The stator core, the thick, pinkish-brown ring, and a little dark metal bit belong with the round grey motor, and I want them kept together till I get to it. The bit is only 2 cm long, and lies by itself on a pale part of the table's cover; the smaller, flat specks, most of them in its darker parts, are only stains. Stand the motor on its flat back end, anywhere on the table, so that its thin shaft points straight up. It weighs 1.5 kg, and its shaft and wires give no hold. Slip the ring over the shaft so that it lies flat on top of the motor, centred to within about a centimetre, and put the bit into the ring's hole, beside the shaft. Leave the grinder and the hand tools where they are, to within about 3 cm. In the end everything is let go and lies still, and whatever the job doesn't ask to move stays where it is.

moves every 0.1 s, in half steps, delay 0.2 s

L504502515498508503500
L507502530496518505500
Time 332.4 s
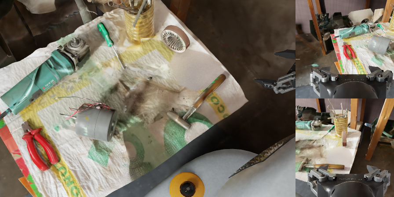C563 R574707382435557550562501578102e654665258 L443706286472557577594501534102e537674178

L513502547495528506500e407488461
L512504554493534510500e387484461
L515508556490538510500
L513506560493538510500
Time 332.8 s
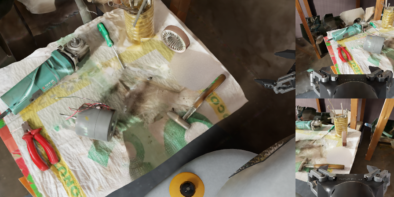C563 R574707382435557550562501578102e654665258 L445706294483559579598507517102e523674175

L512502561493538510500
L511504558492536511500
L510502557492536511500e366476512
L513502557492538511500e363466520
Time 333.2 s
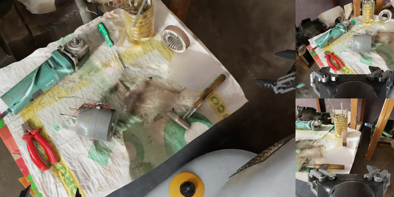C563 R574707382435557550562501578102e654665258 L448707306499563578598514489102e498671174

L509502554492538511500
L511502553491538508500
L507500550490538510500
L506500549492538511500
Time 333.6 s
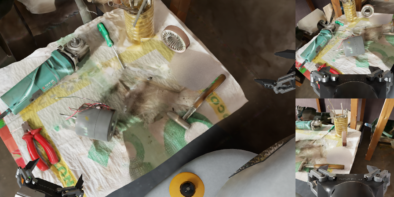C563 R574707382435557550562501578102e654665258 L451707317515568572591520462102e473666180

L506500549492538511500
L507502548492536511500
L504500545492536511500
L505500546493538510500
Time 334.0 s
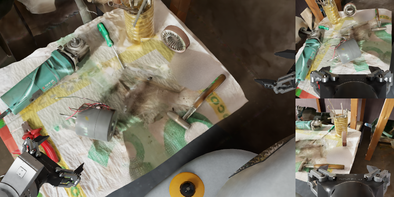C563 R574707382435557550562501578102e654665258 L453707326528574562575523438102e454661193

L503500547493536510500
L504500545493536510500
L505500544493536510500e457492591
L505502541493536510500e459482589
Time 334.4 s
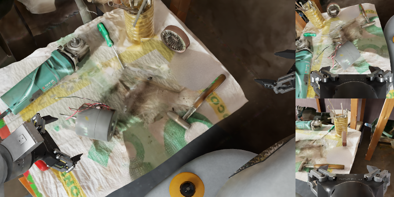C563 R574707382435557550562501578102e654665258 L454708334538579548553523419102e444662211

L505504534492538511500
L506506535492536511500
L506506535492536511500e475480586
L506508532493536510500e470456580
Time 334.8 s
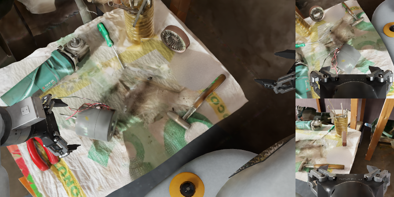C563 R574707382435557550562501578102e654665258 L456708341542585532528522406102e437660228

L504510525492536511500
L503512520492532511500
L504508515495522506500
L500508510495518506500e485458536
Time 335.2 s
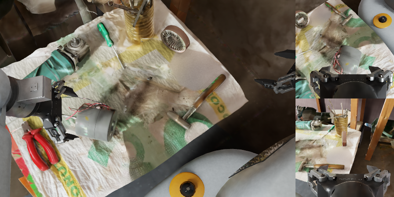C563 R574707382435557550562501578102e654665258 L458710346542589517501518402102e432653243

L502510507494518505500e488458536
L503508510495518506500
L501508508496514505500
L502506507496514505500e494470531
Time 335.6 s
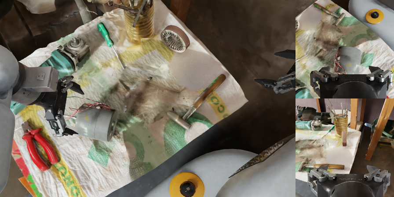C563 R574707382435557550562501578102e654665258 L458712348540591509488515402102e430646251

L502506507496516505500e493464532
L501506506496514505500
L500504503498506503500
hold
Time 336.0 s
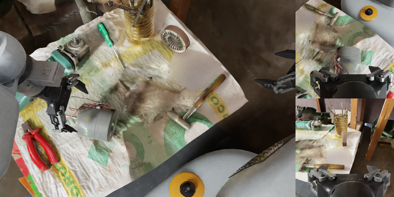C563 R574707382435557550562501578102e654665258 L459713349538592503477512403102e430642256

hold
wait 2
L506518502500502500500
L512534504
L522554501498504499500
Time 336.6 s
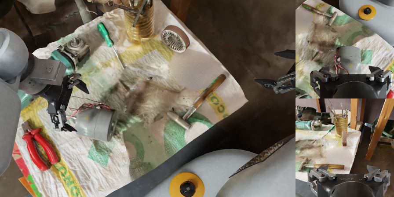C563 R574707382435557550562501578102e654665258 L459714350537593502476512404102e430642258

L524564501e502494514
L527564500e499488514
L518558496
L516546499
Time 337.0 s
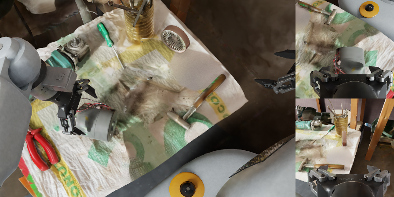C563 R574707382435557550562501578102e654665258 L464725350538593501475512404102e431643260

L517540498
L511528498e498488509
L508522499e497480510
L501510498500502500460
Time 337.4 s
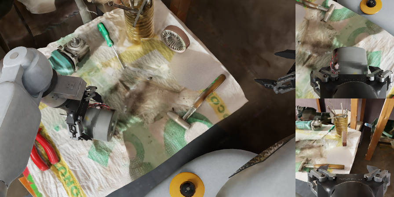C563 R574707382435557550562501578102e654665258 L467733350538592501475512404102e431643261

L501502498500502500460
L500500500500500500460
L502500501500500500460
L502500501500500500460
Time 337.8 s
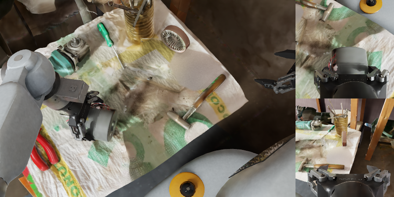C563 R574707382435557550562501578102e654665258 L467734350538593501474511404092e431642262

L502500501500500500460
L502488501
L502478501
L502446501
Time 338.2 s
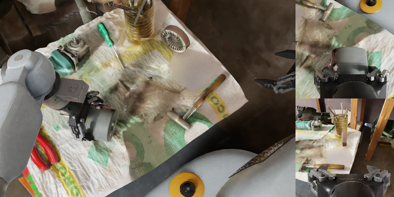C563 R574707382435557550562501578102e654665258 L467734350538593501474511404092e431641262

L501416508
L501406518507500498490e486444495
L503412520507500498490e488442499
L499446512
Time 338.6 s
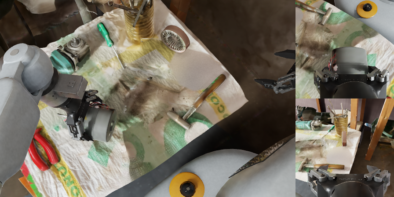C563 R574707382435557550562501578102e654665258 L467724349538592499474510404092e430637261

L498474509
L502486507
L501486508
L503486510
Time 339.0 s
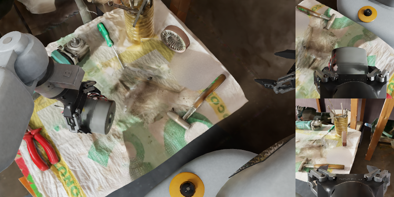C563 R574707382435557550562501578102e654665258 L467719349537593499474510404092e428632261

L503486510
L501486508
L500490507
L499494504
hold
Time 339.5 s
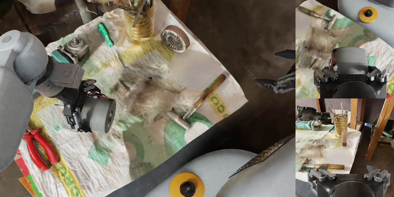C563 R574707382435557550562501578102e654665258 L467718350538593500474511404092e428631261

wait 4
L500498503506504505490
L502496507513510510490
L506494509519516514490
L509492512522518517490e493474482
